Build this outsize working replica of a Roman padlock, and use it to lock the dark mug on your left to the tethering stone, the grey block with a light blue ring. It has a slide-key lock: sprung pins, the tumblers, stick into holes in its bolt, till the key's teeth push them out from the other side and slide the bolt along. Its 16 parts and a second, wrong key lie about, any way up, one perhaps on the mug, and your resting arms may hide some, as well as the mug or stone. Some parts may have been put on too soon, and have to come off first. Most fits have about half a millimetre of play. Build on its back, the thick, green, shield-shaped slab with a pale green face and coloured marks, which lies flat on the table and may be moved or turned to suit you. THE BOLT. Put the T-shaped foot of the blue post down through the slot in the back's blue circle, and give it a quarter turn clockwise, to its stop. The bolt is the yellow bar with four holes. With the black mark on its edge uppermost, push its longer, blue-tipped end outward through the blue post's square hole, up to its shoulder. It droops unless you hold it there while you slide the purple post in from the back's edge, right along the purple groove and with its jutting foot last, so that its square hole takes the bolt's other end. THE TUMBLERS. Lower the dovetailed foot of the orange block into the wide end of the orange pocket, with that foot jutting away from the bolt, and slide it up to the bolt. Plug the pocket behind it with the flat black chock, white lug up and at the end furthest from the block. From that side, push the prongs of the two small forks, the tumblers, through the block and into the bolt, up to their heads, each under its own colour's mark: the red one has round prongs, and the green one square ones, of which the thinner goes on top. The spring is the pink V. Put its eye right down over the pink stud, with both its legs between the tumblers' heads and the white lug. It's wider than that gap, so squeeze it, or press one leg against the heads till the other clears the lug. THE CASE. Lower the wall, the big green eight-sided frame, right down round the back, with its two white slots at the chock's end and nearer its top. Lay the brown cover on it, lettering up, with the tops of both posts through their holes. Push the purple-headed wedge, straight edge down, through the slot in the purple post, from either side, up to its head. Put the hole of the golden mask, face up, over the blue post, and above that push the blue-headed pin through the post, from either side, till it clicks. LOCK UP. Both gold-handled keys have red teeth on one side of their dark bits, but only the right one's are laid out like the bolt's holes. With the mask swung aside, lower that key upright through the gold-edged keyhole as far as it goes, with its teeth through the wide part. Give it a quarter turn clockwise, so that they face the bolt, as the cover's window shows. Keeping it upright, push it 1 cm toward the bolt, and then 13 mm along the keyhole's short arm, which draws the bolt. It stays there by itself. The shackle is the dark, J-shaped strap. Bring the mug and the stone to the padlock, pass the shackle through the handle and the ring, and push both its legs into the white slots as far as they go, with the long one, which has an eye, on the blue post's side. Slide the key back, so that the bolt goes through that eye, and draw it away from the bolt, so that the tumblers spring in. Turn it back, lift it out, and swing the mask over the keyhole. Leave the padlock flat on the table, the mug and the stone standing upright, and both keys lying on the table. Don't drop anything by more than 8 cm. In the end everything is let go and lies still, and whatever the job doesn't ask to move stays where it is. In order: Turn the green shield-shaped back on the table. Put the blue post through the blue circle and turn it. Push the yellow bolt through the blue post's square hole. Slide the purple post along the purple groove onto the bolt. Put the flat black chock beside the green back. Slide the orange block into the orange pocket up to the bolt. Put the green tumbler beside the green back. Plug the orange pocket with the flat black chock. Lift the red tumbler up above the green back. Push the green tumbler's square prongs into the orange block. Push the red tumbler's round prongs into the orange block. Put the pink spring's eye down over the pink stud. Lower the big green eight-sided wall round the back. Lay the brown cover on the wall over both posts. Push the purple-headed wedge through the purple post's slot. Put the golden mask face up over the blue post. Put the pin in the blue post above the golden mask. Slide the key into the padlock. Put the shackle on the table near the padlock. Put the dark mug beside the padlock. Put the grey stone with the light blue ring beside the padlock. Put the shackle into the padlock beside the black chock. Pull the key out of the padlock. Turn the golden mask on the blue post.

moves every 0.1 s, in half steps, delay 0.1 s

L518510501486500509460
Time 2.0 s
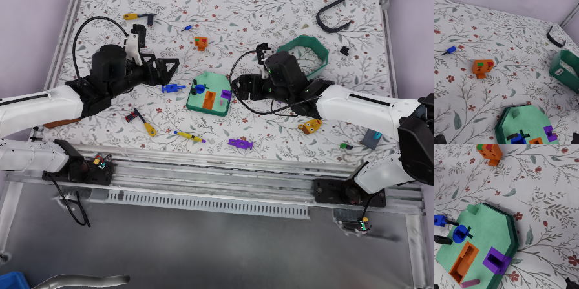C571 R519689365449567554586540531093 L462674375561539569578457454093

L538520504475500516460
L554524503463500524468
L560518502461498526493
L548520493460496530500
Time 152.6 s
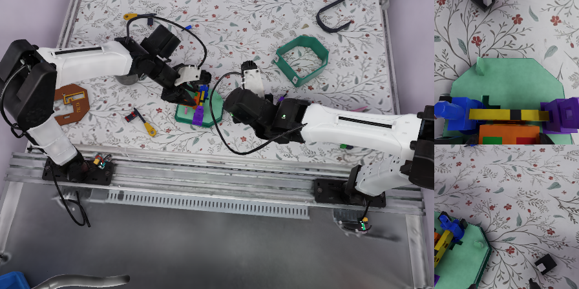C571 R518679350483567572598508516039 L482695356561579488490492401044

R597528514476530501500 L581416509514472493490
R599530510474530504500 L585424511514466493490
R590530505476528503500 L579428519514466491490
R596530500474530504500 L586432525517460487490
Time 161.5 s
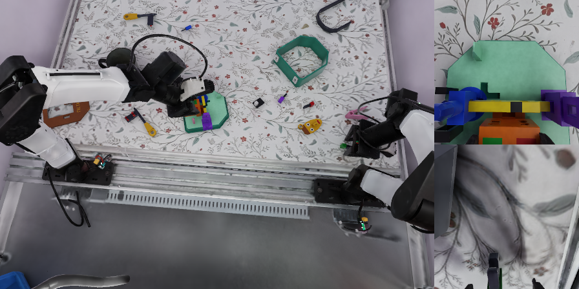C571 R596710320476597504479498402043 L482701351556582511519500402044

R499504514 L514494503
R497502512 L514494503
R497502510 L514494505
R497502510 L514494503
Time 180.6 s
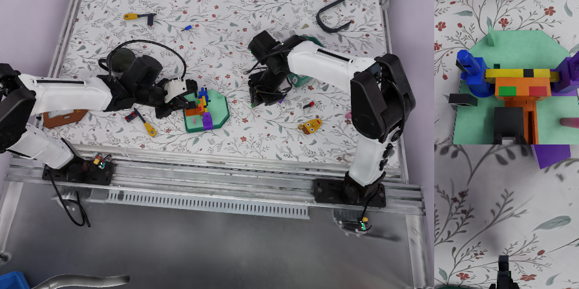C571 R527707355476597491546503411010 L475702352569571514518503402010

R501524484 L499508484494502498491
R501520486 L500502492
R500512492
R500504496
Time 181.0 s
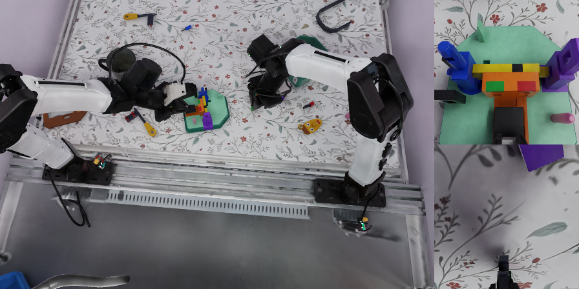C571 R527710353477597489546500411010 L475702350570571512517500401010

hold
hold
hold
hold
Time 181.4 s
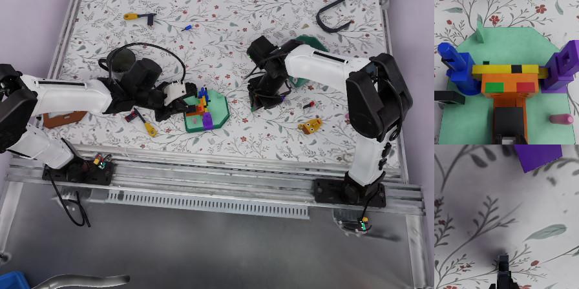C571 R527710353477597488545500411010 L475702350570570512517500401010

R500498500 L500500500500500504491
R500500500502498498490 L500500500500500508491
R500502498 L500500500500500508491
L498498504500498506491
R502504500502498496490 L501494510
R504504502 L501494514
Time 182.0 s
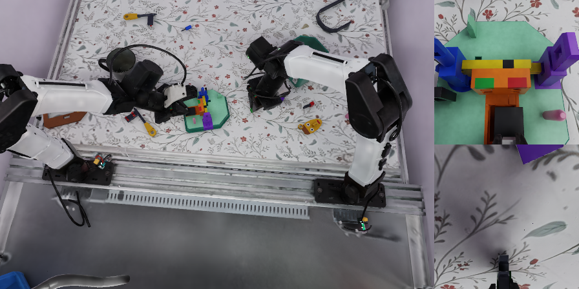C571 R527710352477597488546500411010 L475703348569572510516499401010

R504506502504498494490 L503494514
R506506502504498494490 L503496512
R506506504504498494490 L500502508
R508506506504500494490 L498506502
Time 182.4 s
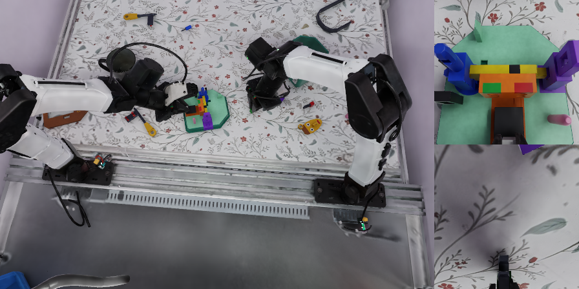C571 R526710352477597488547500412010 L475702350568572512517500401010

R508506506502500494490 L498508500
R508506506502500494490 L498508500
R506506506 L498510500
R506504504 L498510500
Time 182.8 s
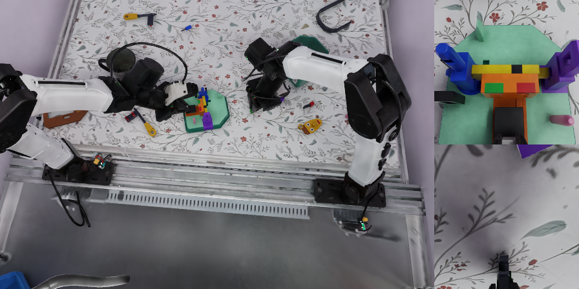C571 R527711352479597488547499412010 L475703350568572512517501402010

R504500504 L498510500
R502500504 L498510500
R504500504 L500508500
R502500504 L500508500
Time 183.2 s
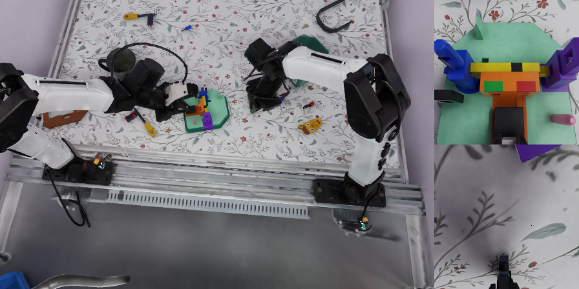C571 R527711352479597488547499412010 L475703350567573512517500402010

R502500504 L498510500
R502500504 L498510498
R502500504 L498510498
L496510498
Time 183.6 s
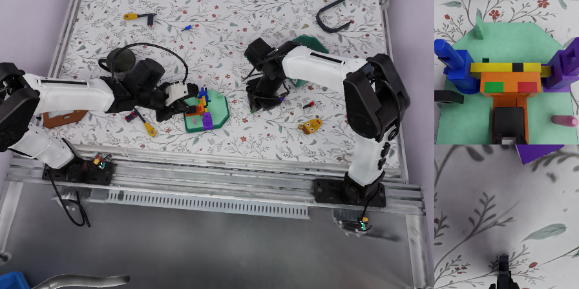C571 R527711352480597488547499412010 L475703350568572512518500402010

L494510496
L494510496
L494510496
L494510496
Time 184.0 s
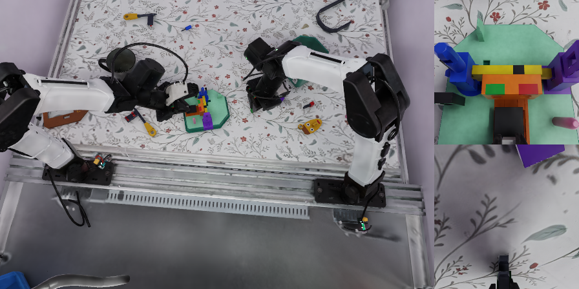C571 R527711352480597489547499412010 L475703350568572513518501402010

L494510494
L496506496
hold
hold
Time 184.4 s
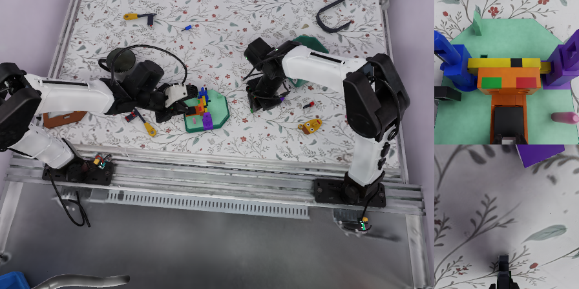C571 R527711352480597489547499412010 L475705350568572512518501402010

hold
L500502500500500502491
L502502502500500506491
L502504502
L502506502
L500510502
L500514502
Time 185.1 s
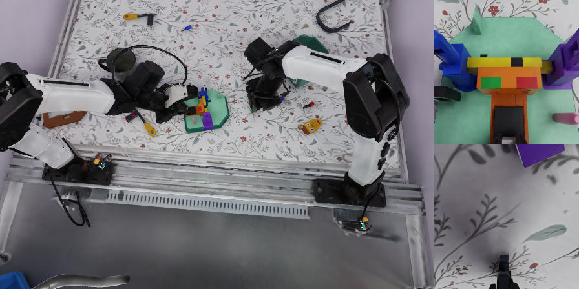C571 R527711352480597489547499412010 L475705350567573513518501402010

L498510500
L498508500
L498504500
L498504500
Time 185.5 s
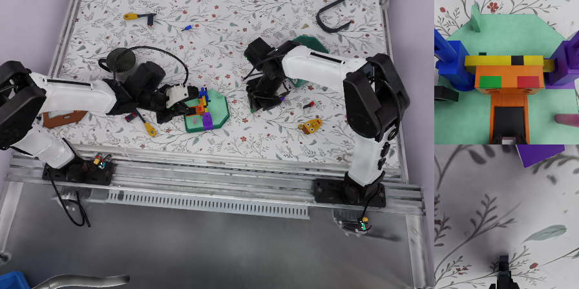C571 R527711352480597489547499412010 L475706350567573512518501402010

L498504500
L498504500
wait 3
R502500500
R504500502
R504500502500500500525
R502500500500500500525
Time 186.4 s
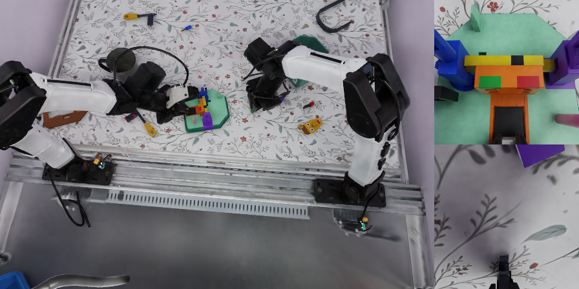C571 R527711352480597489547499412011 L475706350567573513518501402010

R502500500500500500523
R500496498
R498494498
R498494498
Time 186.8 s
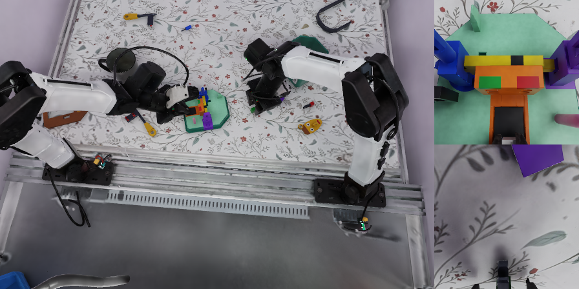C571 R528711353481598489547499412034 L475706350567573513517501402010

R498494498
R498494498
R498494498
R498494500
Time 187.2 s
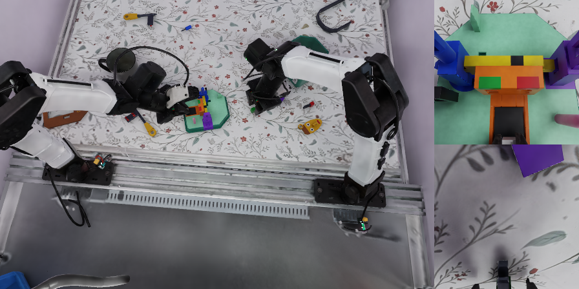C571 R528711353481598489547499412034 L475706350566574513517501402010

R498494500
R498494500
R498494500
R498494500
R500494500
R500494500
R498494500
R500496500
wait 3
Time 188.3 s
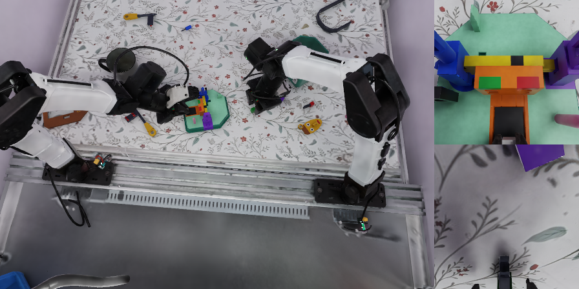C571 R527711353480597489547499412034 L475706350566574513517501402010

hold
L500500500
hold
L500500500500500500525
L500500500500500500525
L500498500500500500522
L502496500
L502496498
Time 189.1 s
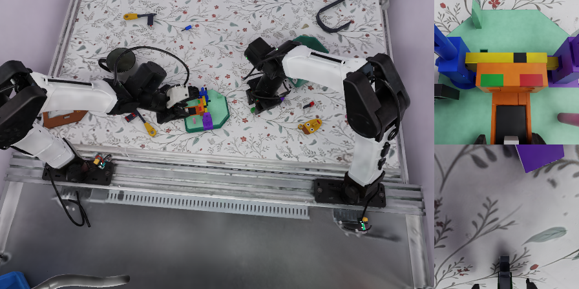C571 R527711353480597489547499412034 L475707350565575513518501402033

L502496498
L502496498
L502496498
L502496500
L502496500
L502496500
L502496498
L502496500
L502496500
L502496500
L502496500
L502496500
L502496500
L502496500
L502496500
L502496500
hold
L502496500
L502496500
L502496500
L502496500
L502496502
L502496502
L502496502
L502496502
L502496502
L502496502
R502488502 L498484504
R504476504 L492470504
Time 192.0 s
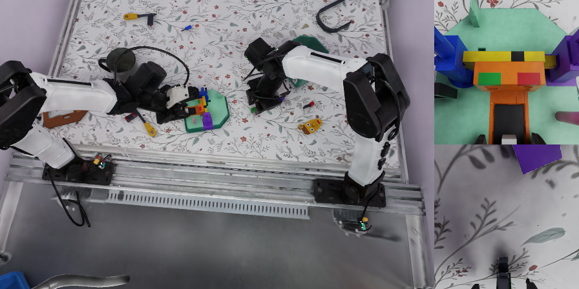C571 R527711353480597489547499412034 L474707350565575512518501402033

R512456507 L486444503
R517438511 L486422501
R533430520506502498500 L500410506502496500505
R547432523510504495500 L514412505500494502505
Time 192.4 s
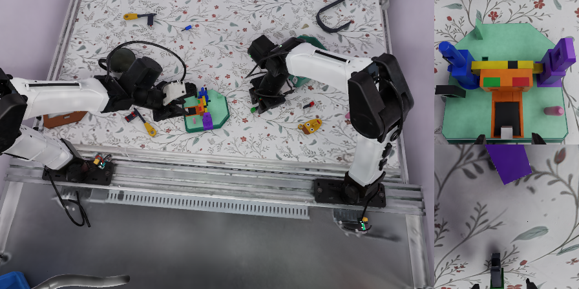C571 R530706353481597488546498411034 L474695350567573514517503402035

R561444520510504491500 L522426501496492506500
R575456520509504487500 L538454502492484508500
R585466515509504483500 L556472503493478510500
R591474511507504482500 L569484508495474510500
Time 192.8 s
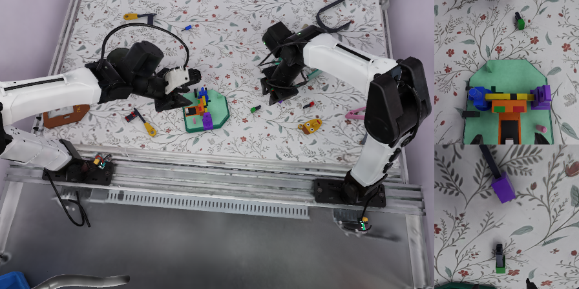C571 R539698357482598493542502409034 L481682349569571515519503402038

R596482502507504480500 L579504513494470508500
R596484498507504480500 L579514513496466506500
R596486496507504478500 L581516513498464504500
R594488494505504478500 L587518511502464500500
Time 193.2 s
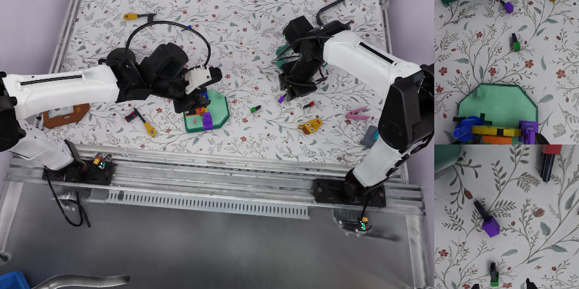C571 R553695357488599497538502408034 L493682347565574518526500403038

R592492495505502478500 L593518511504464494500
R590498491503502478500 L591524511504466492500
R570512490503500482500 L577540511505468490500
R550522493501500484500 L563548516505472490500
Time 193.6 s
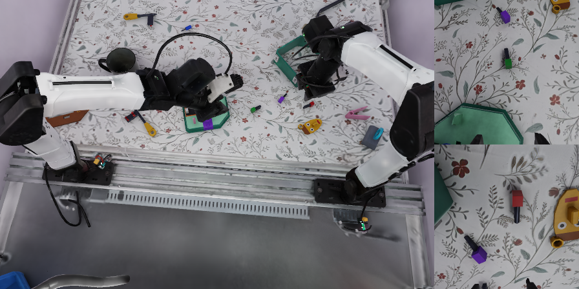C571 R565693356495600499535501406034 L506686344563575523535499406038

R530530498501498488500 L549548519507476490500
R520528507503498490500 L539544520505480490500
R515522513506498494500 L529532520506482492500
R511514515506500494500 L527528520506486492500
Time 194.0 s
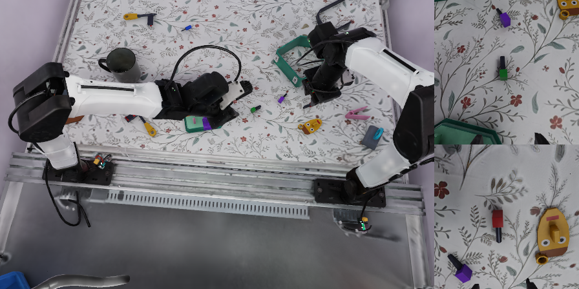C571 R568697354498600498536499407034 L512693345563573527541499409038

R509508515506500494500 L523528521506488494500
R507506514506500494500 L523530521506490496500
R507506512504500494500 L521530521506490498500
R507506512504500494500 L521526519506490498500
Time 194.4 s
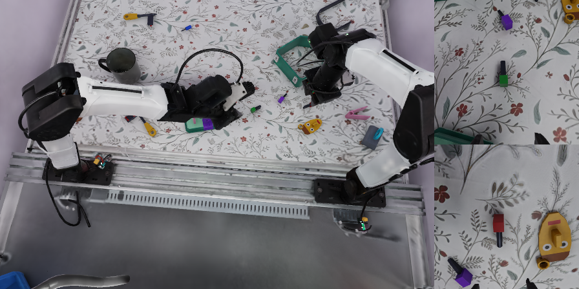C571 R569697354498600499536500407034 L513696345563572528542499409038

R505506510 L523520519506492496500
R504506508 L525514521506492494500
R502506504 L525510519506492494500
R500506502 L523506519506492494500
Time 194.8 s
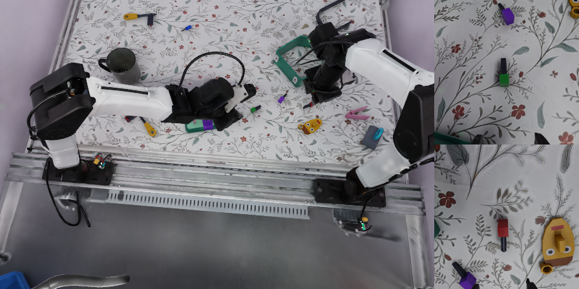C571 R569697356500600501536501407034 L514699346563573528542499409038

R498506500 L519504517506492496500
R498504498 L515502517506492496500
L513504515506492496500
L513506515506492496500
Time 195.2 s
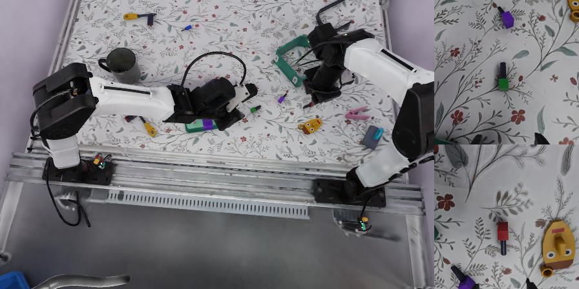C571 R570698356501600500536500407034 L515699346563572529543499409038

L513506515506492496500
L511506513504492498500
L507500510504494498500
L504494506
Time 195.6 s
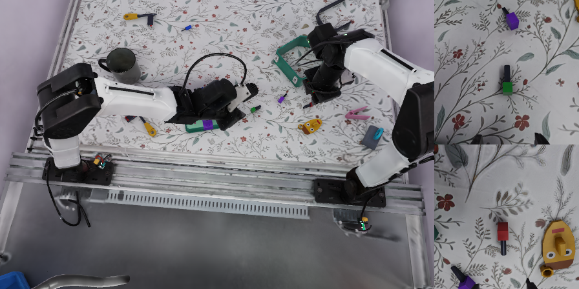C571 R570698356501600500536500407034 L516700348563571532545500411038

L502494502
hold
hold
hold
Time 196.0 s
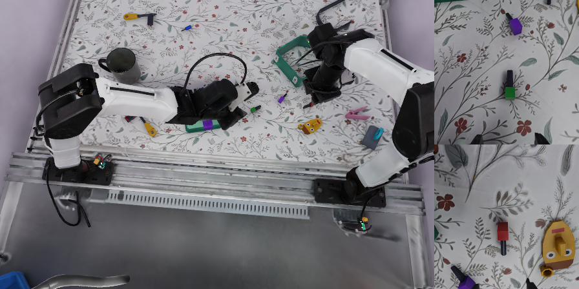C571 R570698356501600500536500407034 L517700348563570533546500411038

hold
R498512500500498502500 L506508504
R496524500 L515516511
R496538498 L523526515
R496548498500496500500 L525534517
R496550500 L523538515
R494548502 L521532515
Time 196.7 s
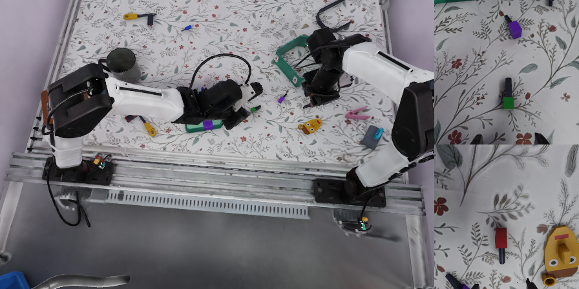C571 R570703355501600500536499407034 L521704350563571533546501411038

R494542504 L523526515
R494538504 L519522513
R494532502 L517520511
R496524502 L510514507
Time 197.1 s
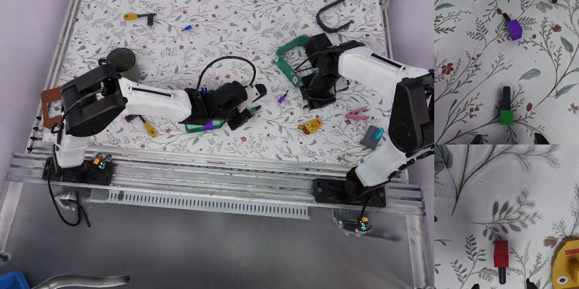C571 R570708356501600500536500407034 L524707351563570533546500411038

R496522500 L508514508
R496524498 L508514508
R498528496 L511518509
R498530494 L511520509
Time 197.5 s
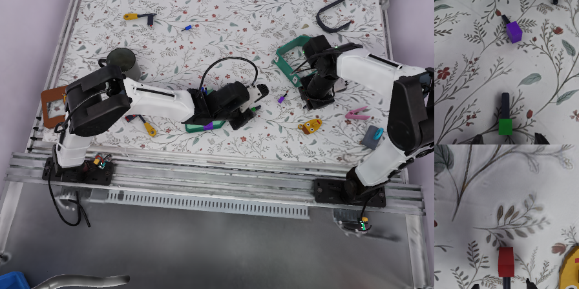C571 R570710356501600501536501407034 L525708351563570533546500411038

R498522496 L506518508
R496516498 L502512508
R496512498 L500506506
R498510496 L500506506
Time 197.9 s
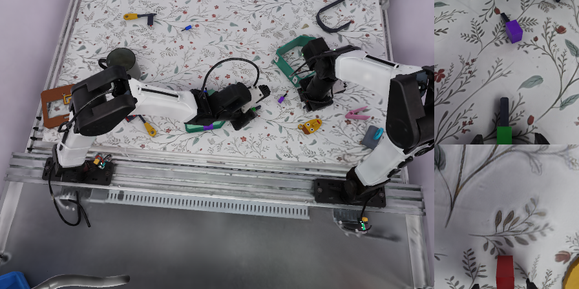C571 R569712356501600501536501407034 L526709352563570533546500411038

R498510494 L498506506
R498510494 L498508506
R498510494 L498506506
R498506494 L498506506
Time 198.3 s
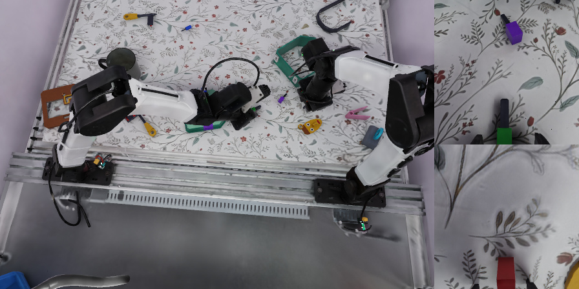C571 R569713356501600501536500407034 L526710352563570533546501411038

R498502498 L498504504
R500500500
hold
hold
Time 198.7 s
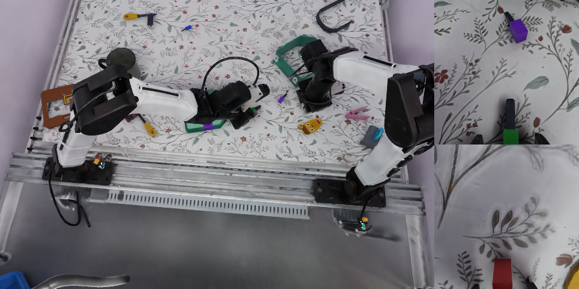C571 R569713356501600500537500407034 L526710353563570533546501411038

hold
hold
hold
R500498500500500500465 L500500498500498500462
R500498500500500500465 L500500498500498500462
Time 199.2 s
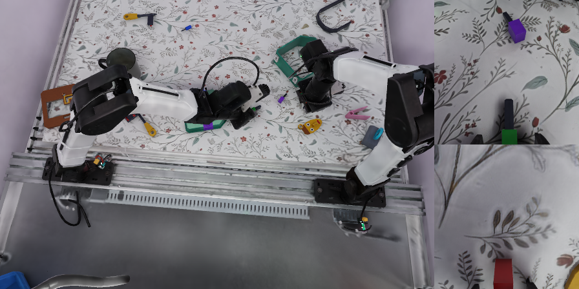C571 R569713356501600501537500407020 L526710353563570533546501411023

R500498500500500500480 L500500498500498500478
R500498500500500500495 L500500498500500500491
R500498500500500500495 L500500500500500500491
R500498500500500500495 L500500498500500500491
R500486500 L500486498
R500472500 L500472500
R492454502504494500495 L496446500
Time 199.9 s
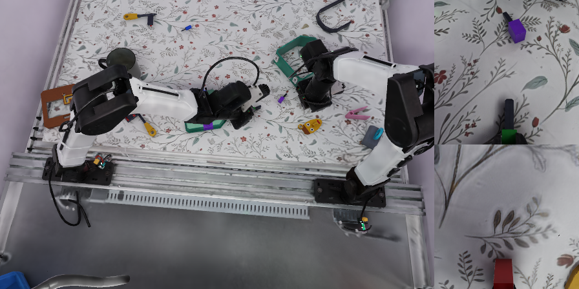C571 R569713355501600500537500407006 L526710353563570533546501411010

R482438507508486498495 L492422502
R469436516514476497495 L473402510500504502491
R463442520520470495495 L455386517500506500491
R467454518520470493495 L441382524500508500491
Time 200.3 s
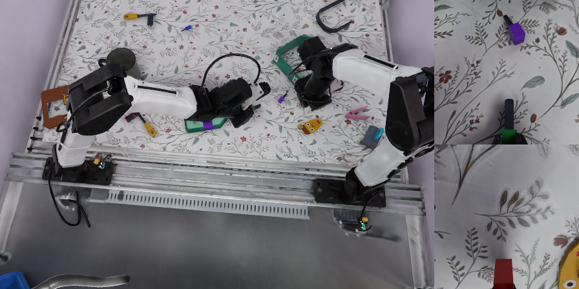C571 R565708356502600502545501411006 L524703353562572532545501411010

R469462516519470491495 L427398522500512502491
R467462522521470491495 L413424513498516506491
R463460526524470493495 L404448504497518510491
R474462528522480495495 L421476493495516512491
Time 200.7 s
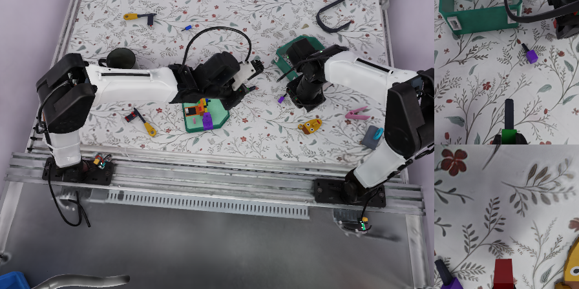C571 R560707354506600507560502420006 L514687360565570531542501409010

R472460530524480497495 L419482489495518510491
R468458532526478496495 L415486485494520508490
R456456533530472498495 L395484484495520510490
R450454533530470498495 L389484487496520506491
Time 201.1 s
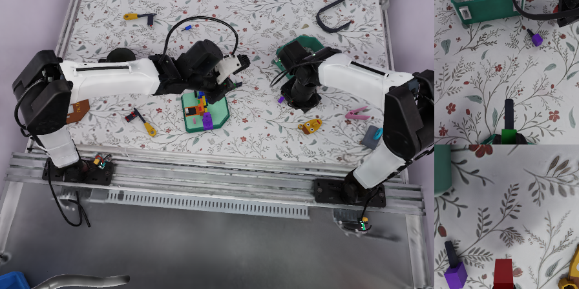C571 R557706354508599511568503427006 L505685361564572527538501407010

R448454533532470498495 L391490480498522502490
R450454533532470498495 L392506470496524502490
R446452531532470498495 L398526464496526502490
R444452531532470498495 L404532462496526500490
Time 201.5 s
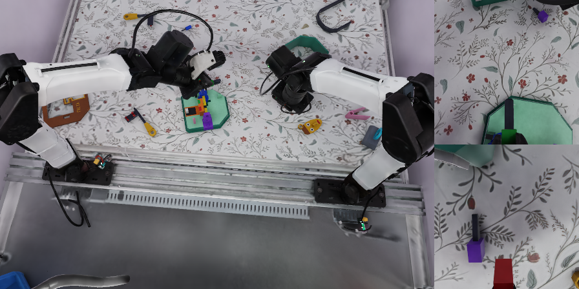C571 R551704354509598520579505439006 L489684361565573523532502405010

R444450529532470500495 L411536459498526498490
R436448528536466500495 L421536459500524494490
R427444524538462500495 L430536460501524490490
R419440519540458500495 L446544461500520492490
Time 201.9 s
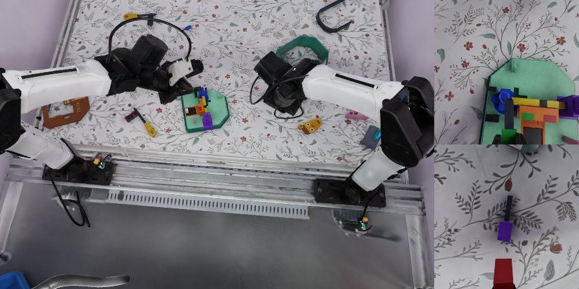C571 R543703354507595529589507454006 L476691357566573518525501403010

R415436515542458500495 L462540466502518492490
R413434513542458500495 L488530475501516490490
R413430511544458501495 L501524478501514490490
R408426505544458503495 L505522484502510492490
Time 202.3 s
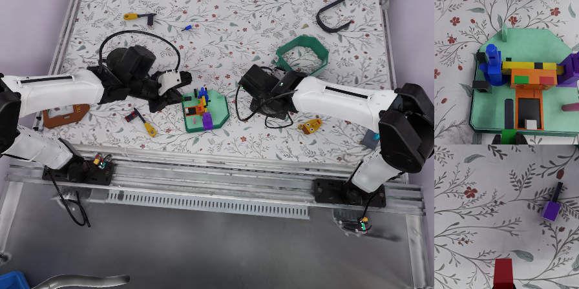C571 R532700350503591541597507478006 L471696355568572515520501402011

R408422501546460505495 L505530486500508494490
R405418494546460505495 L499530482496506498490
R405416490547460507495 L497524482496506498490
R407416483545462507495 L495514482496506498490
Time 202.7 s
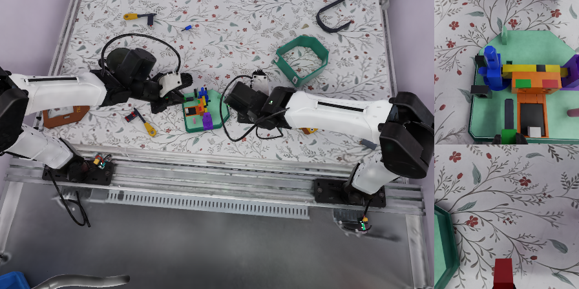C571 R521696345494585553600505502006 L472699355569570516520502402011

R409412479545464509495 L495512480496506500490
R429420490537476512495 L493516478494506500490
R429416486537476514495 L493516476494506500490
R429412482537476516495 L493514480494506500490
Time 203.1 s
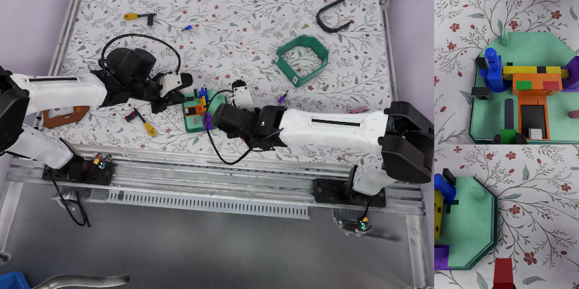C571 R512693339486579560598501522006 L472699355570570515519502402011

R433414486535480516495 L497506486496504500490
R432414476533478518495 L502498494
R439416480531482518495
R445416481529484518495
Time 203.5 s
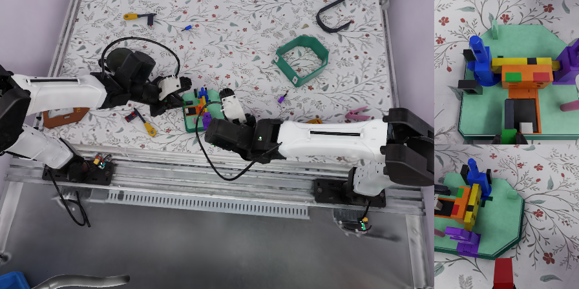C571 R505689333477572565594498535006 L472700353570570513517500402011

R449418481527486518495
R455422489523490519495
R460424494521494521495
R464426496519496521495
